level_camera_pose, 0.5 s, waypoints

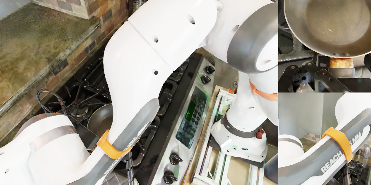R -144 603 227, 33 82 46, 81 0 -59, 81. Camera 685, 0 79 61, 100 0 0
R464651307533582546581500441081

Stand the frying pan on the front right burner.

R464651306533582546581500442082
